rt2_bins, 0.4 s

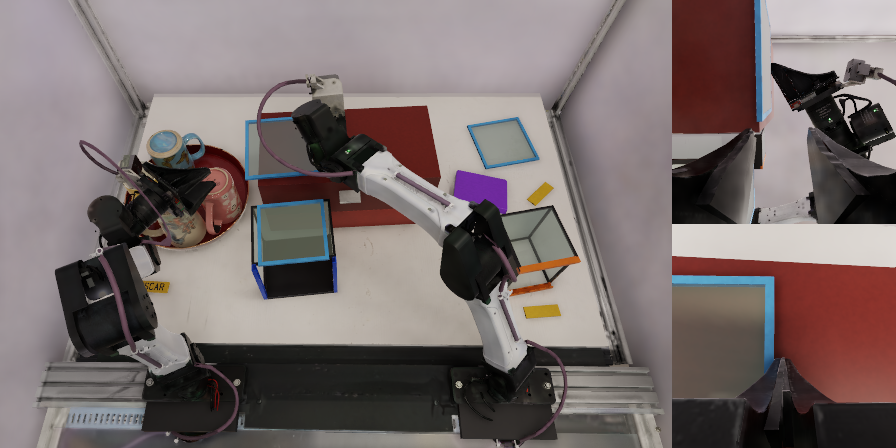R 465 44 213, 88 7 -48, 10 -99 4, 0. L 354 287 221, 80 -61 0, 0 1 100, 41. Camera -174 9 981, 49 2 -87, 1 -100 -1

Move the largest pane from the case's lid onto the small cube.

0 128 127 129 127 127 128 255 128 128 128 128 128 128 135
